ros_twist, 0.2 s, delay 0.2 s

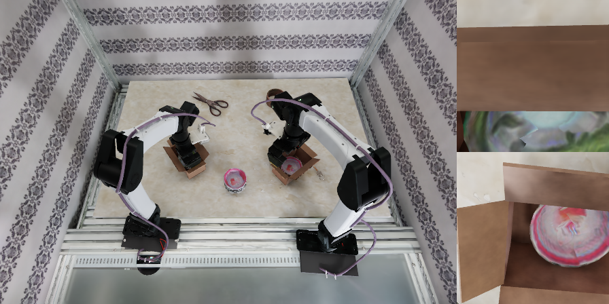R 258 -152 158, -1 -1 -100, 76 -65 0, 92. L 275 217 71, 3 1 -100, -78 -63 -3, 87. Camera -193 -7 925, 50 6 -87, 9 -100 -2

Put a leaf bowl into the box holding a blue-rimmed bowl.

right_twist: {linear: {x: -0.058, y: 0.126, z: -0.010}, angular: {x: -0.01, y: 0.01, z: 0.16}}
right_gripper: {position: 0.093}
left_twist: {linear: {x: -0.010, y: 0.002, z: 0.053}, angular: {x: 0.02, y: 0.06, z: 0.00}}
left_gripper: {position: 0.093}
